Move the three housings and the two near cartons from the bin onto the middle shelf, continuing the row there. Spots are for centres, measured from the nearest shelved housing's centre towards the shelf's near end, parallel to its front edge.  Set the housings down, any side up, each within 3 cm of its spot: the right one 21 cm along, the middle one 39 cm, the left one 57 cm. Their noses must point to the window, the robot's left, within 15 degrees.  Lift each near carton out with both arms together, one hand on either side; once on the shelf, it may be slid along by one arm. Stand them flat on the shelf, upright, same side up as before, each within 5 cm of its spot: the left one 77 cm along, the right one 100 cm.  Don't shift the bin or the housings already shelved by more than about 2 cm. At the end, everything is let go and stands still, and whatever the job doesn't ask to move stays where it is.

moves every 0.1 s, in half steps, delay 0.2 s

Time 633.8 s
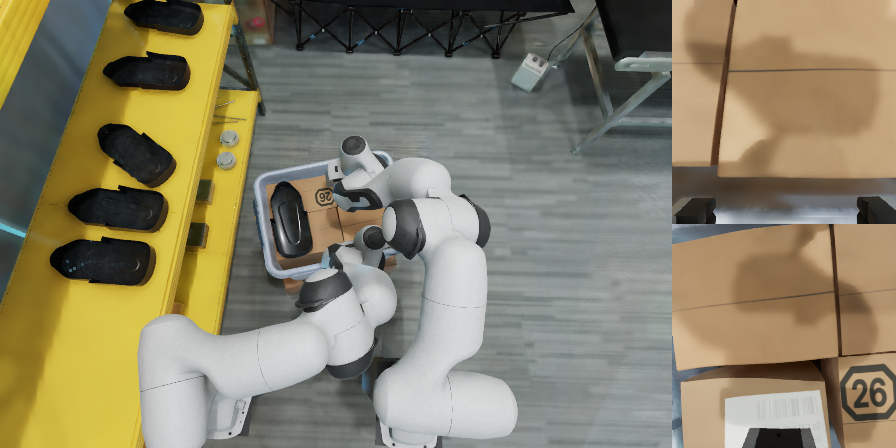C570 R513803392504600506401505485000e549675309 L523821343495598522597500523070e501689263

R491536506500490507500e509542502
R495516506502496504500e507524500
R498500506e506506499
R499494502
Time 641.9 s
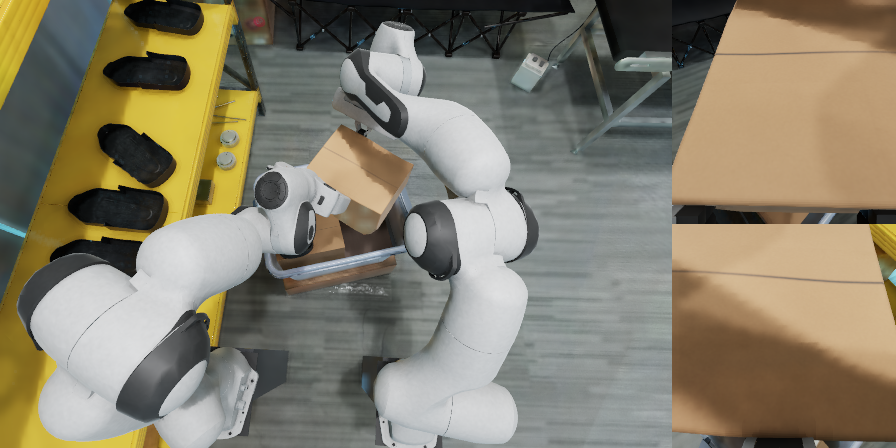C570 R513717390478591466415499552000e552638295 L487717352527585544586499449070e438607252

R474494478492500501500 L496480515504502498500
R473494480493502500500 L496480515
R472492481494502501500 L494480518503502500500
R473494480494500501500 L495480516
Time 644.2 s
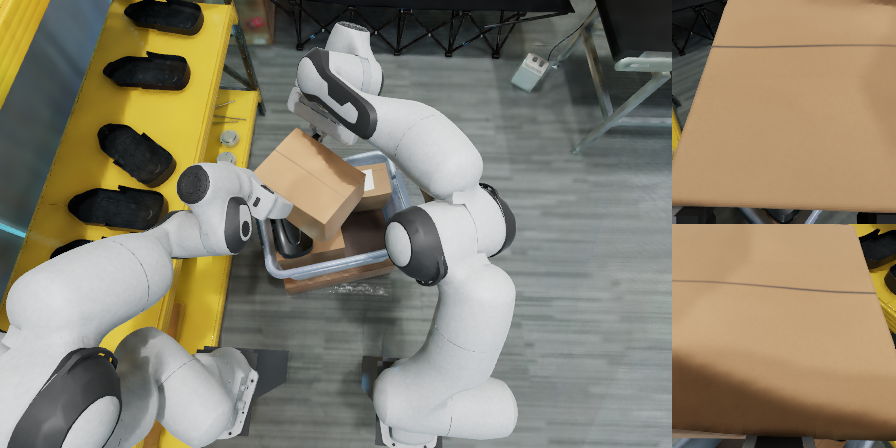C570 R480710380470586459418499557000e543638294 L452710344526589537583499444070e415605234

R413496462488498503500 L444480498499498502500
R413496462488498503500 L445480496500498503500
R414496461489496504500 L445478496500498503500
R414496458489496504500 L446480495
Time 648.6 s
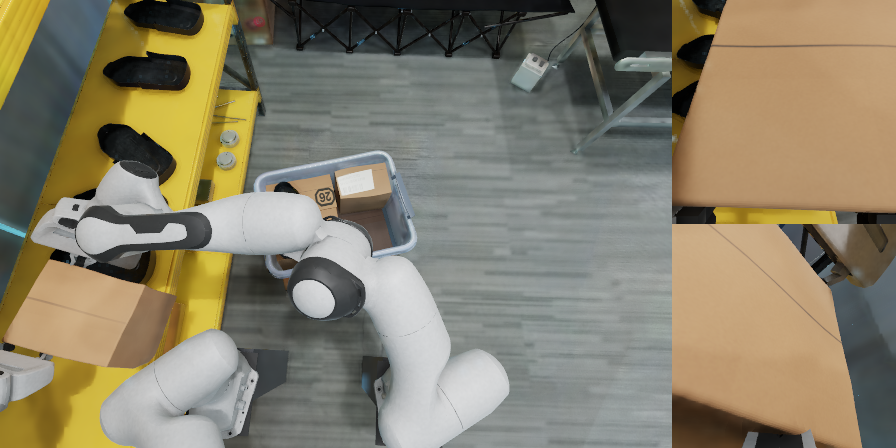C570 R352702289436553444431429513000e497656283 L342700244508590542598499482070e447634174

R457518410497488518500 L478516469508494499500
R457520410497488518500 L478522469507494498500
R461526413497490518500 L477526470508496499500
R463526412497488518500 L478530473508496499500
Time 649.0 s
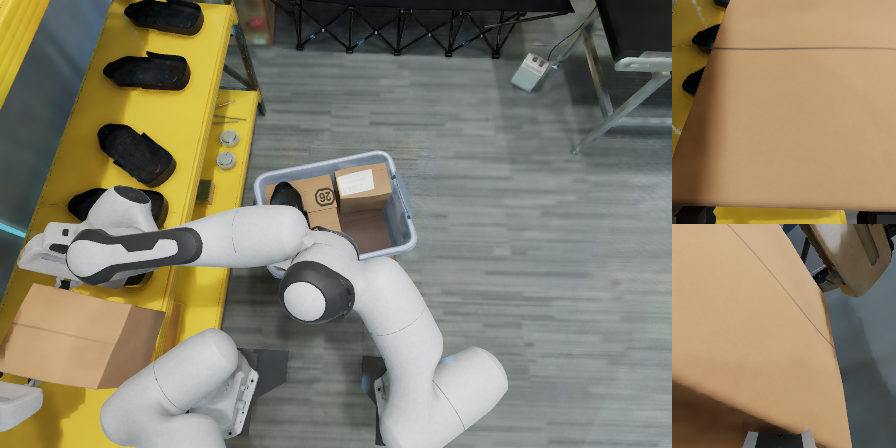C570 R344706277433545441439421509000e492663281 L337704232506589545599500487070e447635174

R465528414498488519500 L478530473508496499500
R465534416498488519500 L478534476506496499500
R465536416497490518500e471562478 L477538478506498499500
R467540418497490518500 L478540479507498498500
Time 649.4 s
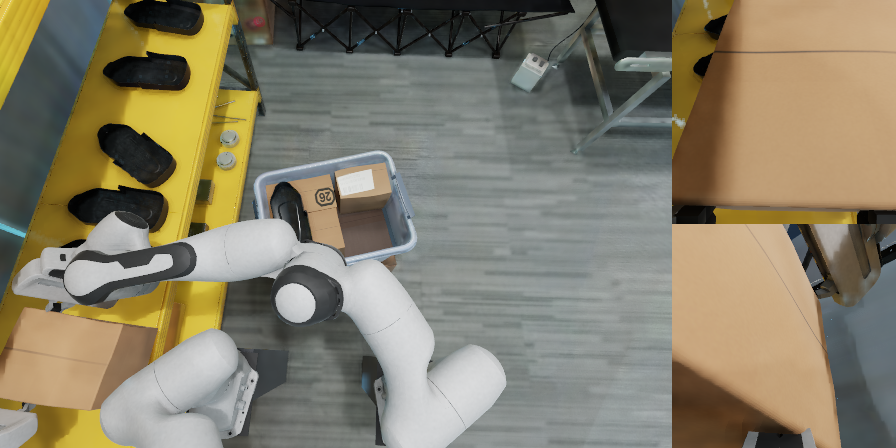C570 R338712265431536437450413505000e487672279 L333711220505588548600500490070e444636172

R472544421498490516500 L481544486508498499500
R474544425496490515500 L483546490506498499500
R477538435496490512500 L487542498506498499500e469500494
R484536445497492508500 L490534507507500498500
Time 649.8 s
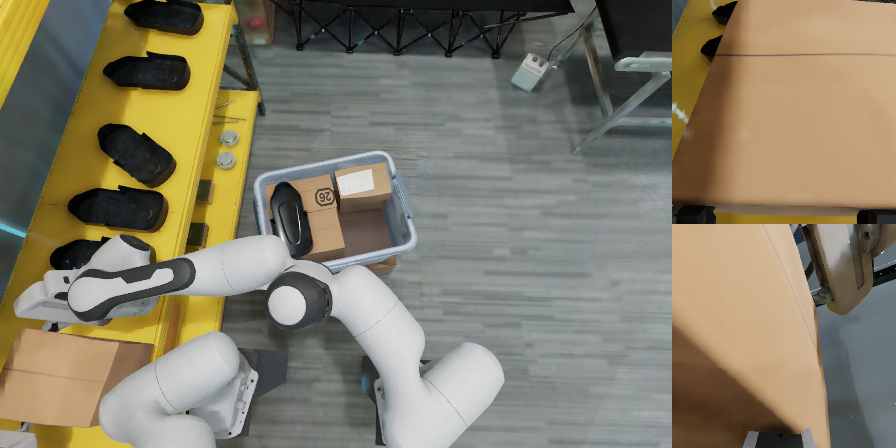C570 R333722256430528435460408503000e483683275 L329721211503586550600500493070e439636170

R489528452499492504500 L494530515
R492524454499494504500 L496528519
R492522457498494503500 L497522520
R493516460496494502500e486502475 L499512524503500500500
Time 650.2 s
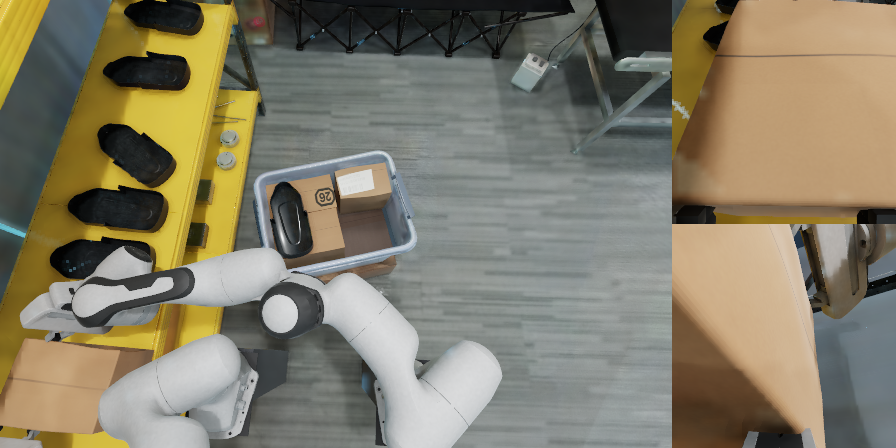C570 R331728252430525433464407502000e480689271 L327728207504586551600500493070e435637169

R494510461497494500500e485496476 L500510527
R496508462 L500510527
R498514463 L501514528
R498518463 L501514528
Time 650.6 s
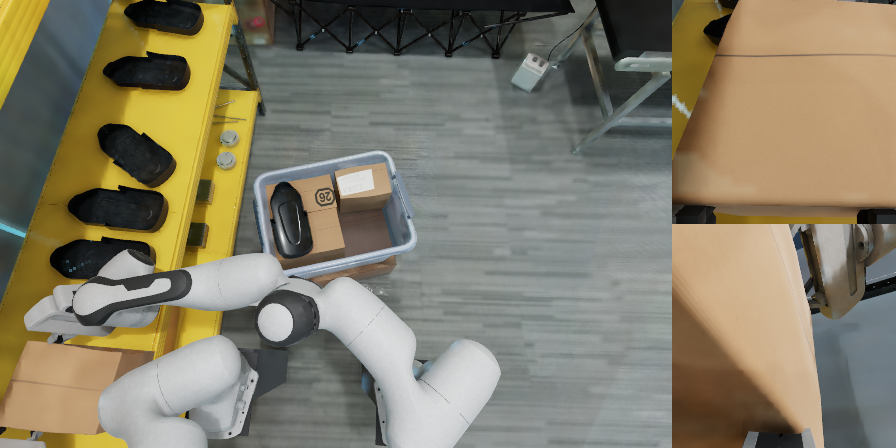C570 R330731251430524433465406502000e479691268 L327730206503586551600500494070e434638168

R496516462 L500512527
R496510462497494500500 L501510526
R498508463 L501506528
R498508466e492496484 L502502531
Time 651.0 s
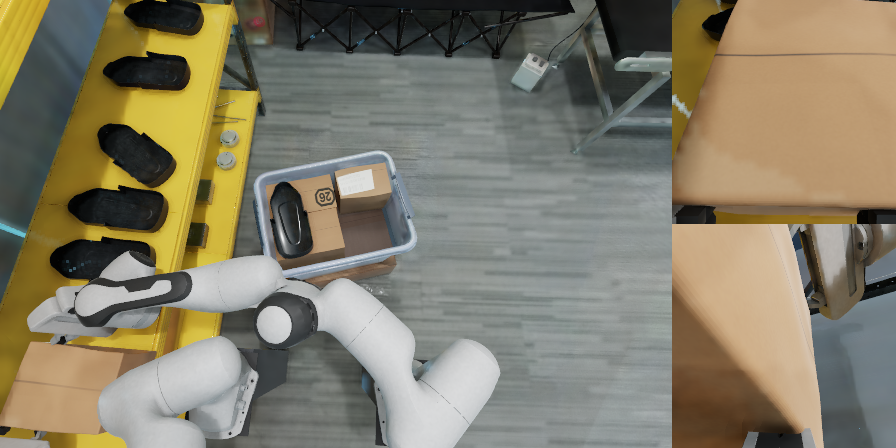C570 R330734251430524433465406503000e478691267 L326733206503586551600500494070e433638168

R499506464e491494486 L503500530
R499506464 L503500530
R499506464 L503500530
R499506464 L503500530
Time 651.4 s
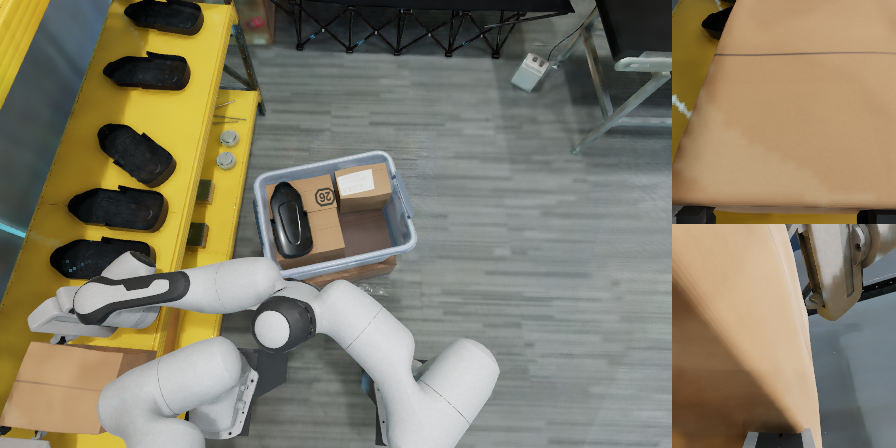C570 R330734251430523433466406503000e478691267 L326733206503586551600500494070e432638168

R499506464 L503500530
R499506464 L503500530
R502506494 L500500503
R504506525 L499498474
R503506530 L499498472
R520502543499504494500 L499472482
R540498537499508492500 L502446507
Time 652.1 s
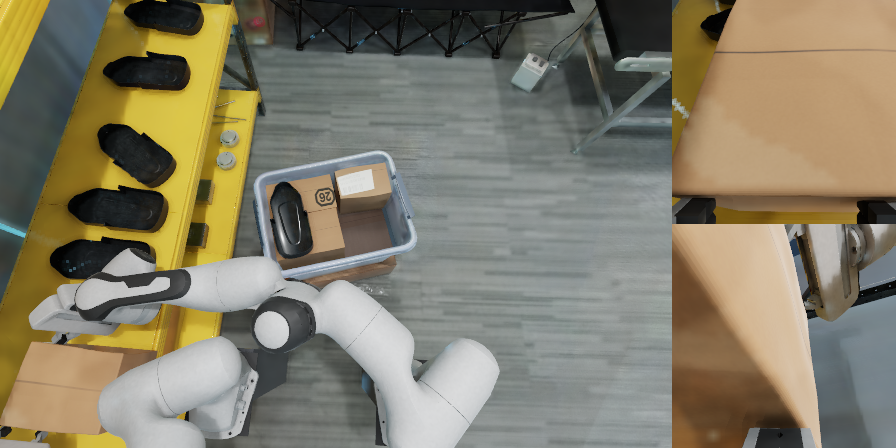C570 R331734255431523431466406503000e479690269 L326734202504585552600499494070e433638168

R555494546500508490500 L504432511
R560492550497506490500e551442568 L515458526494498501500
R554496545497508490500e544450551 L524484551492500501500e517464530
R547496540499510492500 L528496566489500502500e512462534
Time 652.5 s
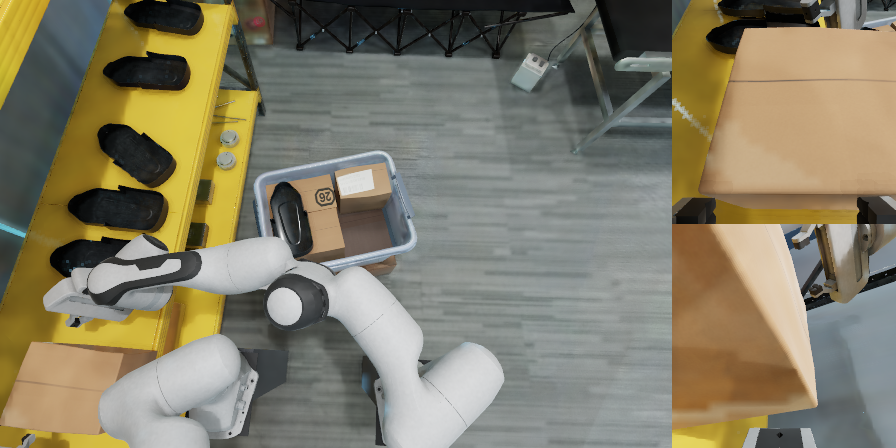C570 R340732265429526434460408507000e486684279 L327723205504585552600499493070e436636170

R552496541498510489500 L524494561489500502500
R556498545497510490500 L524494558492500501500
R555496544497510490500 L527498558492500501500
R556498539497510490500 L526500559489498502500
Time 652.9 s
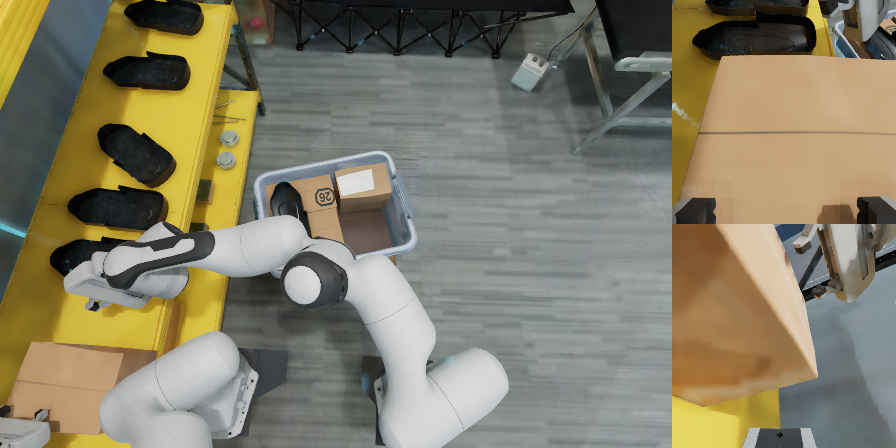C570 R350731274426530440455411511000e495676288 L333723220504589546600499492070e439630175

R556500539498510489500 L523498560488498503500
R556500539498510489500 L523500560488500503500
R557500538496510489500 L524500558489500502500
R558504536496512489500 L524500558490500503500
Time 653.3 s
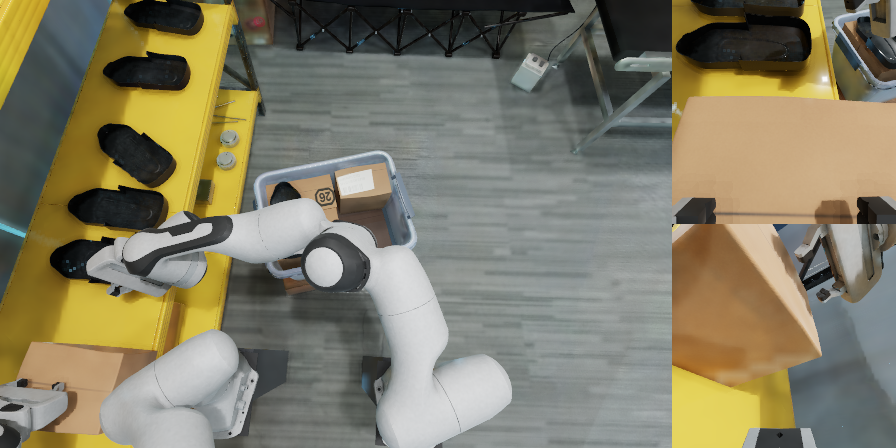C570 R361731283424535445450415516000e505668294 L338723233504592540600499492070e439627179

R559506534498512489500 L524498558490500503500
R560504533497512488500 L524500558489500502500
R560504533497510488500 L522498557489500502500
R559506532497510488500 L520500557490500503500
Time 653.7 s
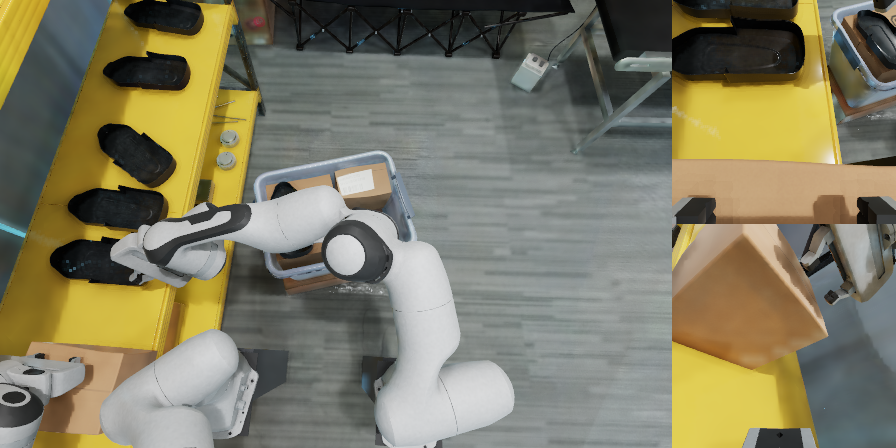C570 R374732291423540450445420522000e514662298 L344723246504594533600499491070e438624182

R560510530497512488500 L515514544493500502500
R561512528497514488500e546480509 L508528529
R561512526497512488500e546482509 L504534521496500502500
R562512527496512489500 L500540513
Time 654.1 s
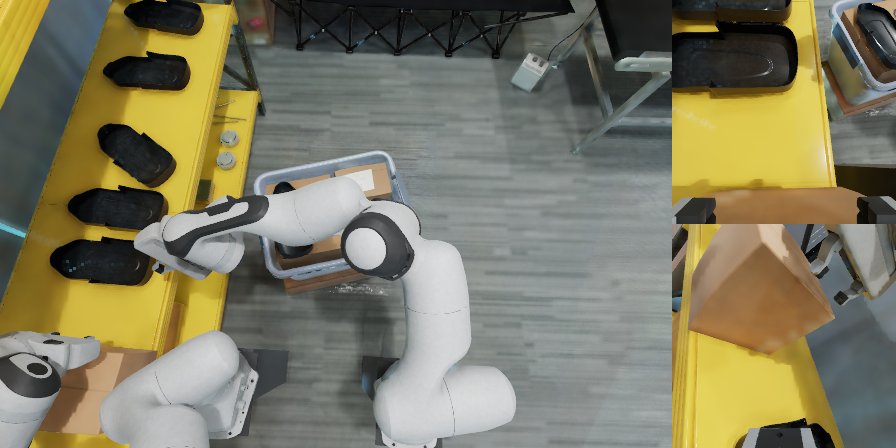C570 R386734298422546457440425529000e523656299 L348726256503596529600499491070e433620187

R562512527497512488500 L498546503
R559510524497512488500 L495548496
R560510523497512488500 L495526486
R562512527497514488500 L495506476
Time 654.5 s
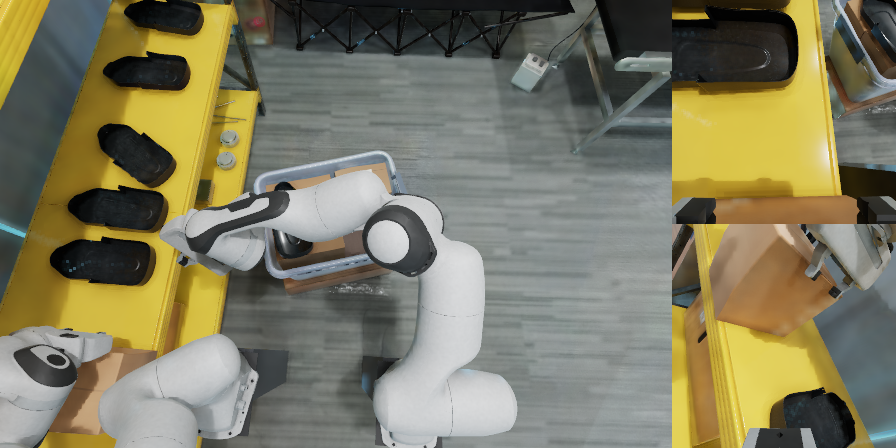C570 R400737304423551462437432536000e532651300 L349735257503596527600499491070e426616191

R562514527497514488500 L494496468
R561512526497512488500 L490498467
R560512527497512488500 L482498467
R561512526497512488500 L479498464e503510482
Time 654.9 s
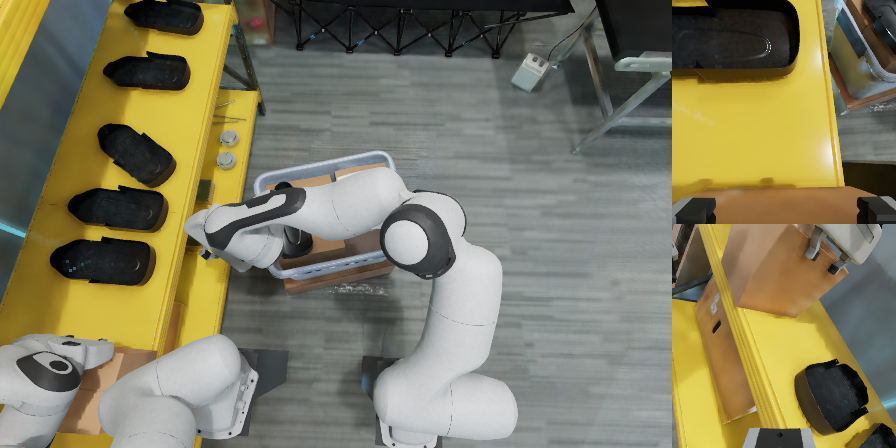C570 R413740310424557468435438544000e539646298 L348736252503596528600500491070e425616192

R561512526497512488500 L478500456e504512481
R561512526497512488500 L476500455
R560512527497512488500 L475500454
R561512526496512489500 L471500448
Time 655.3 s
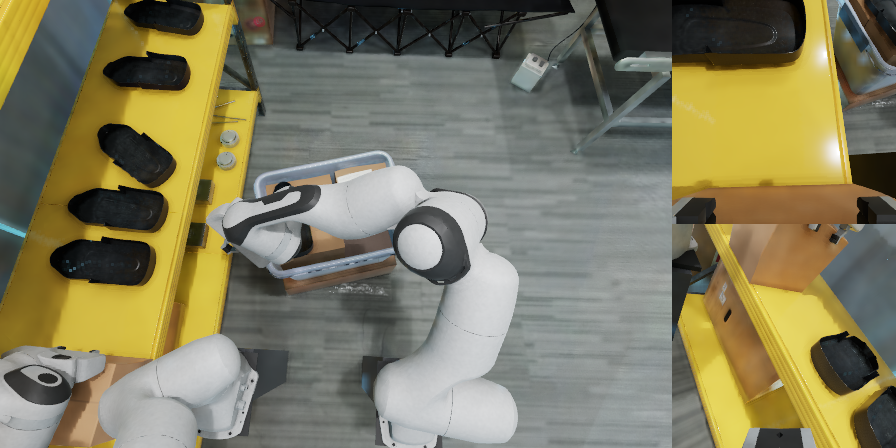C570 R426742316427563474434445551000e544640296 L344736245503596528600500491070e426617189

R561512526496512489500 L469500442
R561512526496512489500 L467500438
R560512527497512488500 L467498440
R560512527497512488500 L466498442
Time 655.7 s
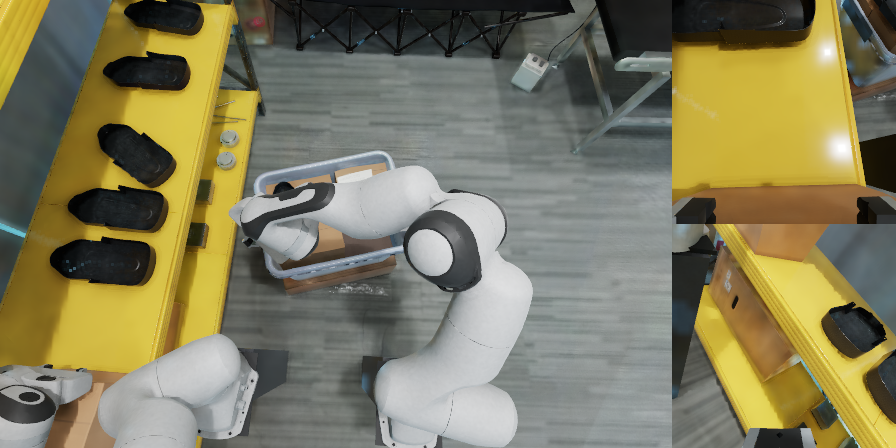C570 R440746321431569479435452559000e548635292 L338736233502596527600500491070e426619187

R558512526497512488500 L467500440500500500500
R559510524496512489500 L467500438
R560510527494512488500 L467500440
R560510527496512489500 L467498440
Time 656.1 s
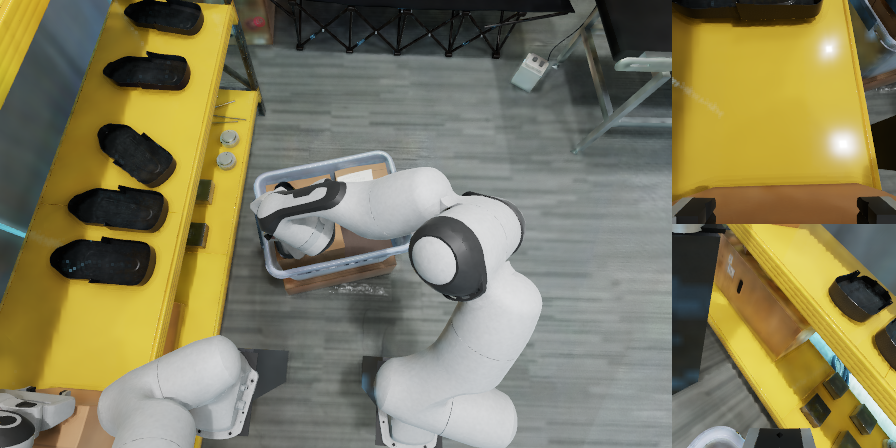C570 R453748327435575484437459566000e550631289 L332736222502596527600500492070e425620185

R560512527497512488500e508488489 L467498440
R561514526497512488500 L467498440
R560514527497512488500 L467500440501498498500
R558510529497512488500 L467500440
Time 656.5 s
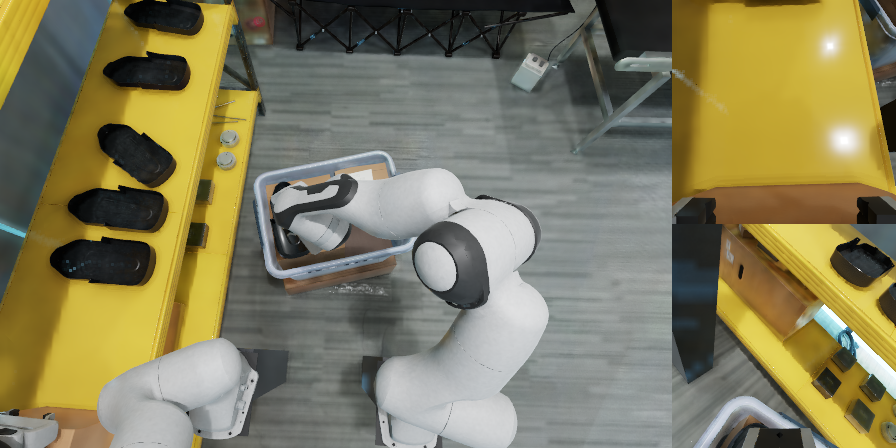C570 R466751332441580488440466573000e551627286 L325735209502596527600500492070e423622182

R558510526495512486500 L466500439
R558512526495512486500 L467500440
R558514526497512488500 L469500444
R558514529497512488500 L471500448e482510491
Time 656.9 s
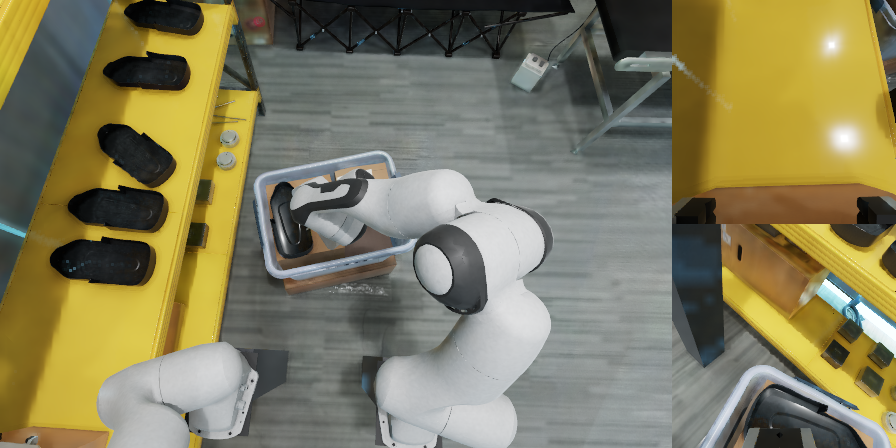C570 R479754338447584491445474579000e552625283 L319736198503596528600499493070e419625179

R554512525496510489500 L473498452e482508494
R531506516498506493500 L483498470
R522504514499504494500 L488498479
R522504514498506493500 L490500483
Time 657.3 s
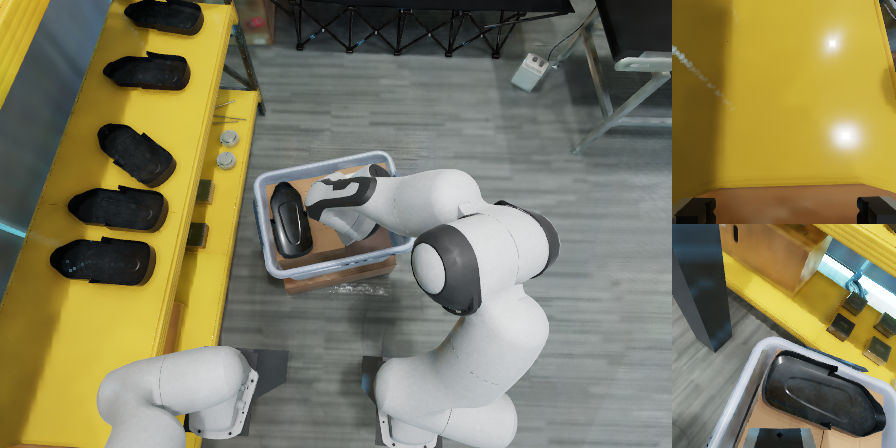C570 R491757343453588493449479583000e552625282 L315735189503596528600499493070e417627177

R528506516498506493500 L488500479
R520504513498504496500 L490500480
R514502511498502496500 L492500487
R511502508498502496500 L494500488
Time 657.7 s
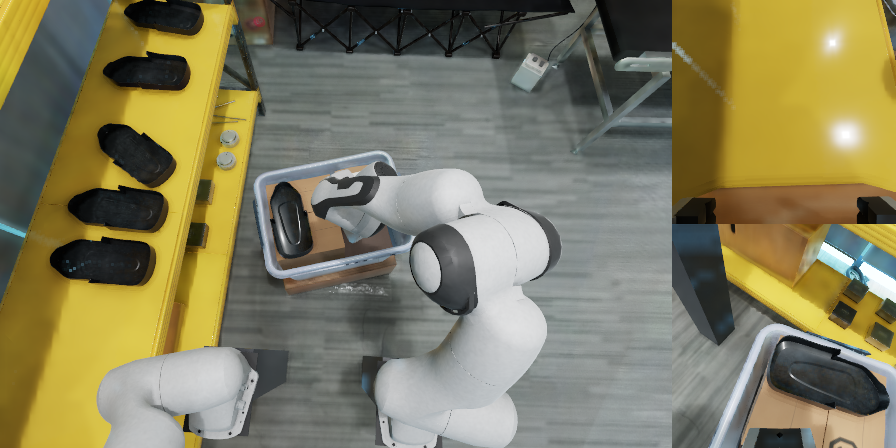C570 R496758345456590494452482586000e551624282 L313736186503596528600499493070e416628177

R510500510 L494500488
R510502507500502497500 L492498487
R511502508500504497500 L492498487
R510502507 L494500488e504512488
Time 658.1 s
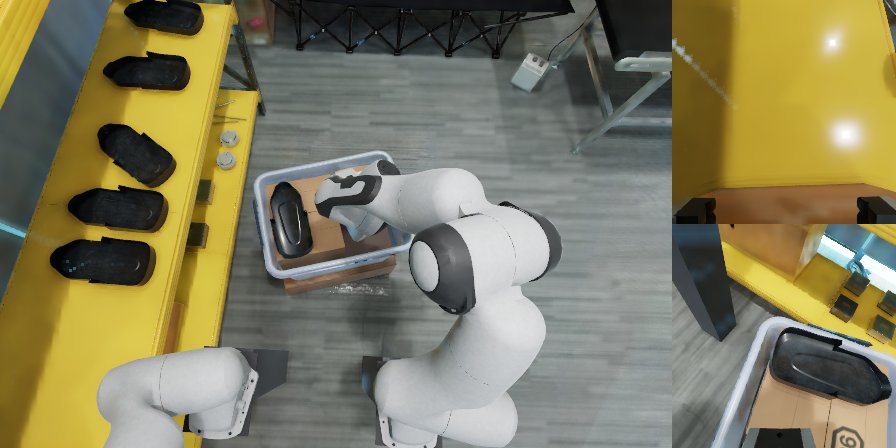C570 R499758346458590494452483586000e551624282 L312736185503596528600499493070e415629176

R504500505 L496500492e506510489
R499500504 L498500493
R498498503 L499498494
R498498503 L499496494
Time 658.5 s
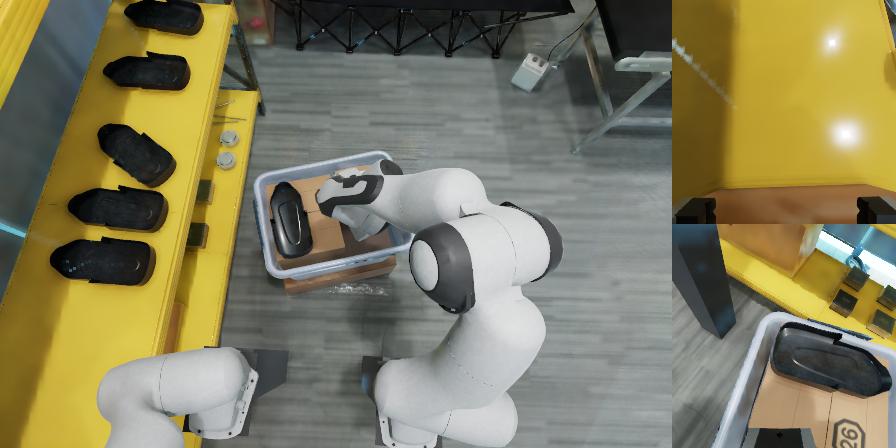C570 R500759347458591495454484587000e552625282 L312736184503596528600499493070e415630175

R498500503 L499496494
R498500503 L501498496
hold
hold
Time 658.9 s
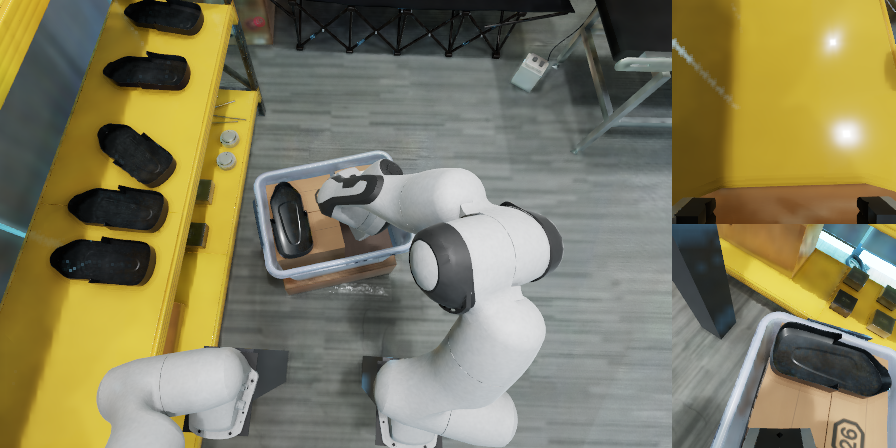C570 R500758347458591495453483587000e552625282 L312736183503596528600499493070e415630175

hold
hold
R526506512498506493500 L514496525497498500493
R555512524497512488500 L530494550494498501493
R567514528497512488500 L537494563494496501500
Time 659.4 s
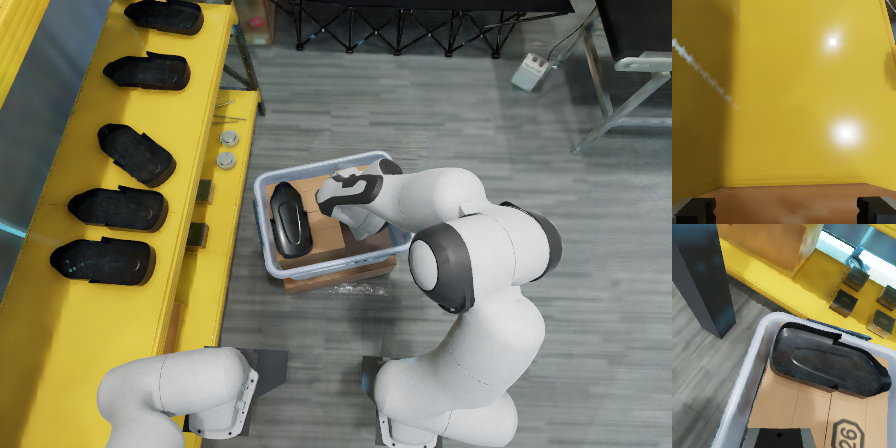C570 R502759348460591495455485588000e551625283 L312735184503596528600499493062e416629176

R561512526496510489500 L536494559494496501495
R560512527497512488500 L532494557496496502493
R560514527497512488500 L534494558496496502500
R561514526497512488500 L536494559496496502496
